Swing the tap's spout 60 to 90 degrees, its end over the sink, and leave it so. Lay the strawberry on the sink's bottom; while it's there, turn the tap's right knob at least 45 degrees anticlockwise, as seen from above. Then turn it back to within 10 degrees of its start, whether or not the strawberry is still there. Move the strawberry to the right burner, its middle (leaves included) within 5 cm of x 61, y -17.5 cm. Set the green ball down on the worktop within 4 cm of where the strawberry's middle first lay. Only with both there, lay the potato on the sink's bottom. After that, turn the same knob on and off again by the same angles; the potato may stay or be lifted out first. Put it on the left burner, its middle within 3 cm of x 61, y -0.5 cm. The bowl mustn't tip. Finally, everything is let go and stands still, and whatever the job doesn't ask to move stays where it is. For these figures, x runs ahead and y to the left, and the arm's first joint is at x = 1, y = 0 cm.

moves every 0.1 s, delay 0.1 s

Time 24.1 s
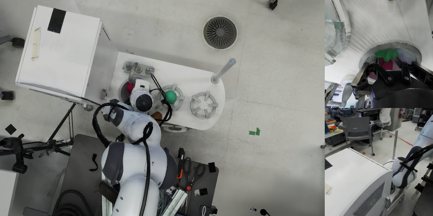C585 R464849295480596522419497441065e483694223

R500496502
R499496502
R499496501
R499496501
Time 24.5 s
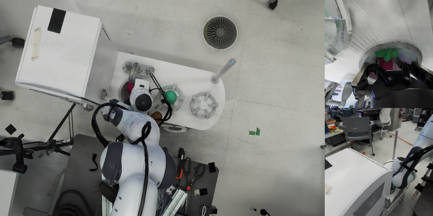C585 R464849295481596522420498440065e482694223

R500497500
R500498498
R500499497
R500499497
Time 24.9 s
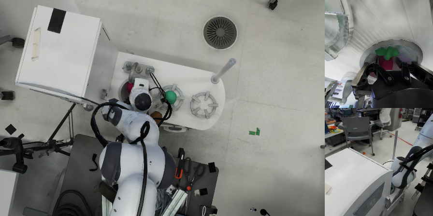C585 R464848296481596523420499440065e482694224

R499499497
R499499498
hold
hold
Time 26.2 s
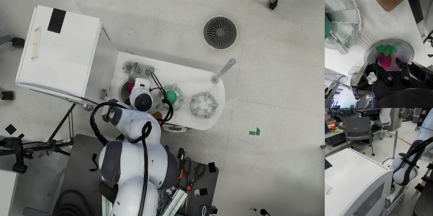C585 R466838295482596522419499441063e484683225

R535442514502485494485
R538450521502481492495
R532463527502479491500
R525473531502478491500
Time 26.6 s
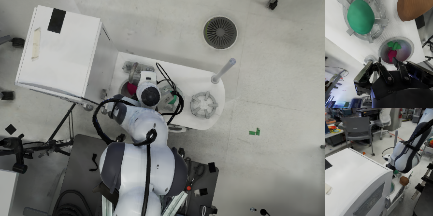C585 R478821300487596524426506433046e488669225

R516484527501482493500
R508493534502483492500
R503500541502482492500
R498510543502483492500
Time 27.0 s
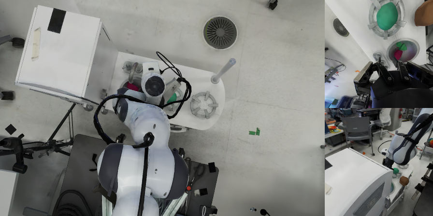C585 R484814308490597523438512422046e487664225

R496520543502485493500
R497524532502489495500
R498532524502491497500
R500534518502493498500
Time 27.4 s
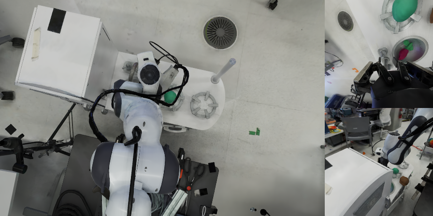C585 R482814317494597523448516416046e483669226

R501531515502494499500
R501529514502495499500
R500526513501496499500
R499523512501496499500
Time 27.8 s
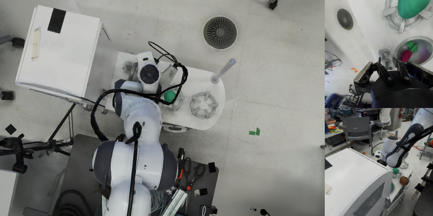C585 R482821319494597523450517415046e482676226

R499521511501496499500
R500519510501496499500
R500518509501496499500
R501519508501497499500
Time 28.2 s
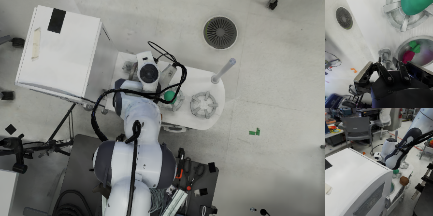C585 R481824320494597524450517415046e481681226

R501519508501497499500
R501517507501497499500
R501514506501497499500
R501512506501497499500
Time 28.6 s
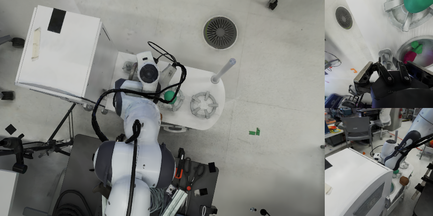C585 R481826321494597524450518415046e481684226

R501510506500497499500
R501509505500497499460
R501509505500497500460
R501508505501497500460
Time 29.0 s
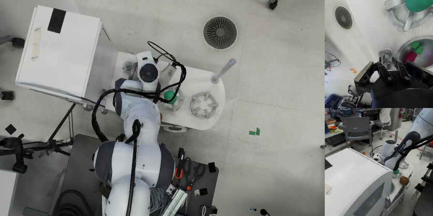C585 R481827321494597523451517415037e480685226

R501506505501498500468
R499505501501498500476
R499505501501499500476
R499505501502499501476
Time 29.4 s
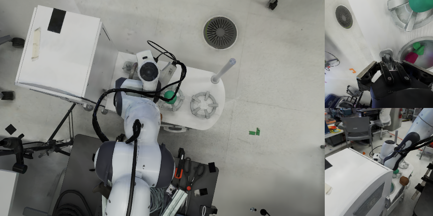C585 R482828322494597523453518414024e481686225

R499505501
R499505501
R499505501
R499505501
R499505501
R499505501
R499505501
R499505501
R499505501
R499505501
R499505501
R499505501
R499505501502496501490
R499505501502492501490
R499505501502485501490
R499505501501480501490
R499505501501477501490
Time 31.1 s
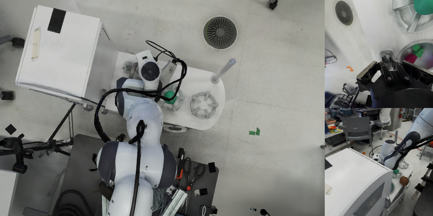C585 R482828322492597522464517408025e483687225

R499505501501476501490
R499505501502475502490
R499505501502475502490
R499505501502475502490
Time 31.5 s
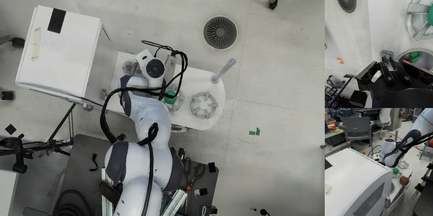C585 R482828322487597519489517402024e488689223

R499505501501475502490
R499505500501475502490
R499505500501475502490
R500505500501475502490
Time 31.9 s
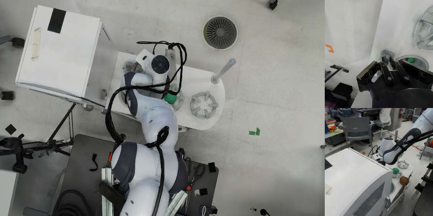C585 R482828322482597515512517402024e490692222

R500505500501475502490
R500505499501477502490
R500505499501479502490
R500505499501483502490
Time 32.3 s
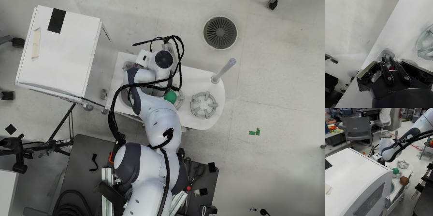C585 R482828322479597509536517408024e491695221

R500505499501487502490e494511498
R500505499501493502490e495508499
R500505499501496502490
R500505499
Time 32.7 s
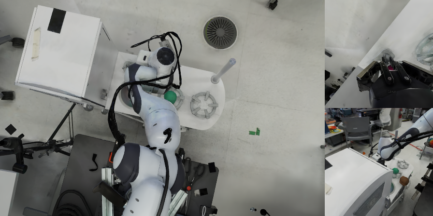C585 R482828322477597506548517414024e490698221

R500505499
R500505499
R500505499
R500505499
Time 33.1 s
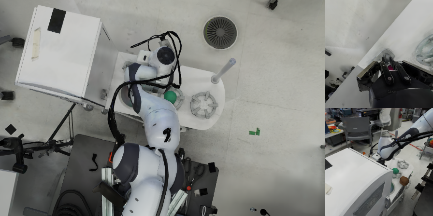C585 R482828322477597506549517414024e490698221

R500505499
R500505499501505502490
R500505499501509502490
R500505499501517501490
R499505499502523501490
R499505500503527500490
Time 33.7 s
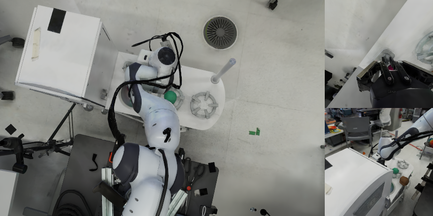C585 R482828322476597507542516411024e490697221

R499505500503529499490
R499505500503530499490
R499505500503531498490
R499505500504531498490e485486508
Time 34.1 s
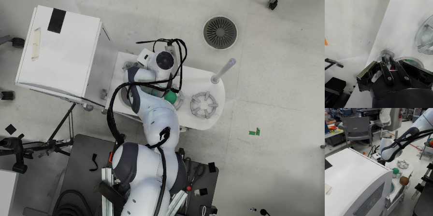C585 R482828322478597512517515403024e490693222

R499505501504531498490
R499505501504531498490
R499505501504531498490
R499505501504531498490
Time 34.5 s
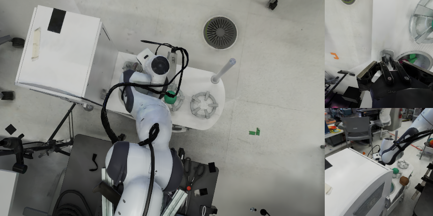C585 R482828322483597517489515402024e486689224

R499505501504531498490
R499505501504529498490
R499505502504527498490
R499505502504522498490
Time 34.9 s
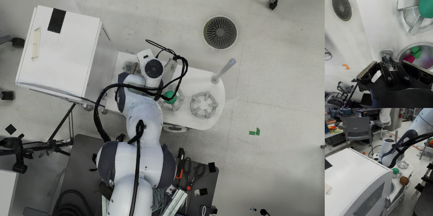C585 R482828322490597520462515409024e481687225

R499505502504517499490
R499505502504512499522
R499505502504508499522
R499505502504506499522
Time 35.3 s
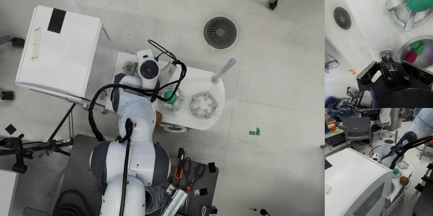C585 R481828322494598521450515415028e477687226

R500504501504504500513
R502499504503504500500
R502496504502503500500
R502495503
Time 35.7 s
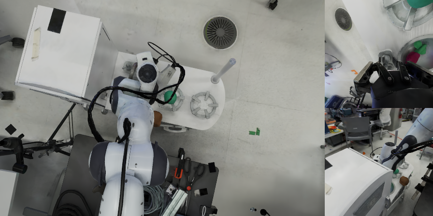C585 R481830322496597524447518417046e476689226

R500496501
R499497499
R499498498
R500498498
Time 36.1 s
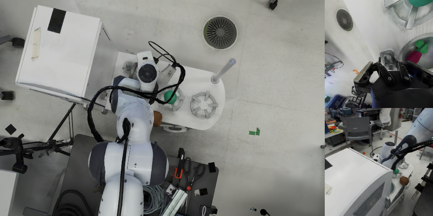C585 R482829323496597525447519418046e476688226

R500498498
R500498498
R500498498
R500499498
R500499497
R500500497
R500500497
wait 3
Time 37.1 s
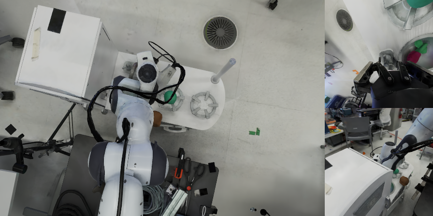C585 R481829322496597525447519418046e476688226

hold
hold
R500488497
R501475494
R504461481500504504515
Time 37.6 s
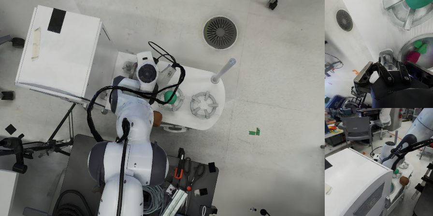C585 R481828322496597525447519418046e476686226

R506451469499507508515
R505460455499512513512
R502471447499514517500
R498482457499510514500
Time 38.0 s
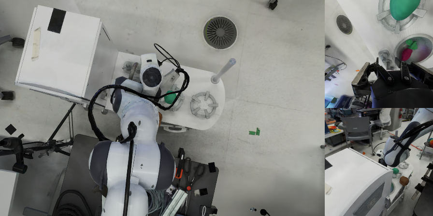C585 R484818315491596525437514423061e482673226

R489497461500509513500
R480507467500509512500
R480508478501507509500
R477514483502506508500
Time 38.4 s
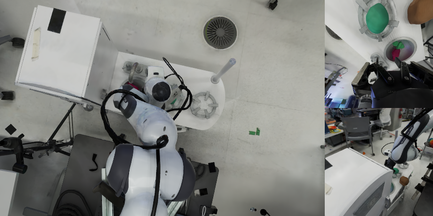C585 R482818302482595524428503431061e493666223

R476519488503507508500
R474525490503507508500
R476528493503507507500
R481527497503506506500
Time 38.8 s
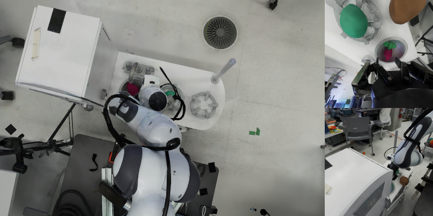C585 R474822295476594524424497436061e496668222

R486524503503505504500
R490520509503504503500
R493517513504504503500
R495515516504504502500
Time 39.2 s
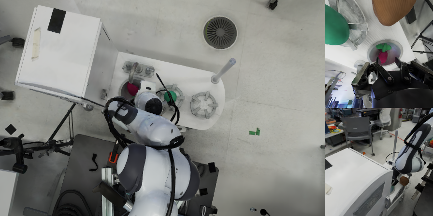C585 R468828290474593524422494438061e497674222

R496515516504504502500
R499513515504503502500
R500513516504503501500
R500513516503502501500
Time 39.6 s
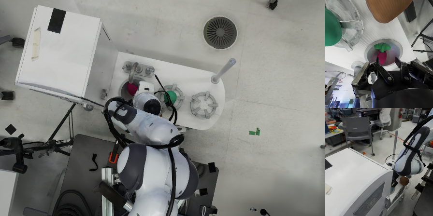C585 R466830291473593525421493439061e496677222

R499514517503502501500
R499513516503502501500
R499511515503502500500
R500510515503502500500
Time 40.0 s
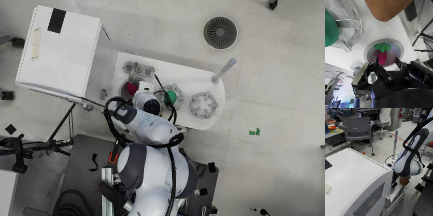C585 R465832291472593525421493440061e496679222

R501508514503502500500
R502507514503502500500
R503507514503502500500
R503507513503501500500
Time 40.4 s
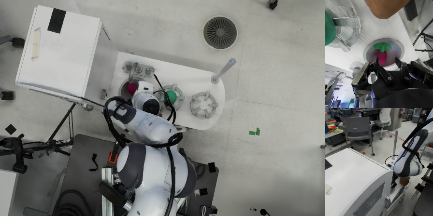C585 R465833292472593526420493440061e496680222

R502505510
R502503507
R501500504
hold
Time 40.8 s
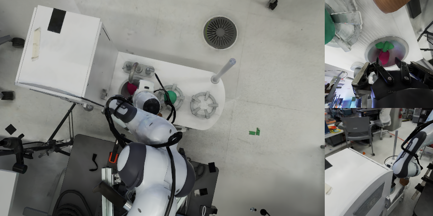C585 R465834295473592528420494441061e495683222

R500498499
R500498498
R500498498
R500498498
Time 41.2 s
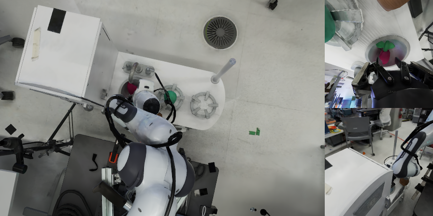C585 R465834295473592528420495440061e495683222

R500498498
R500498498
R500498498
R500498498
R500498498
R500498498
R500498498
R500498498
R501498499
R501498500
hold
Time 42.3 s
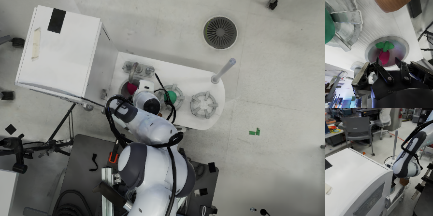C585 R465834295472592528420494440061e496683222

hold
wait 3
R497508505499501500500
R494515510
R492523513499502500500
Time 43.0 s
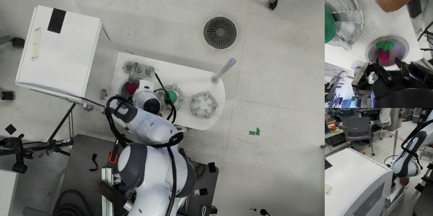C585 R465834295472592528420494440061e495683222

R491529516499503500500
R491532515499503500500
R494529512499503500500
R496527511499503500500
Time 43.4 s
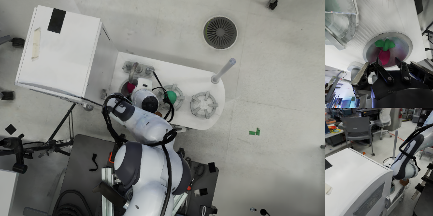C585 R462838298472592528420494440061e492687222

R497524510499503500500
R498522510
R498521509
R498519508
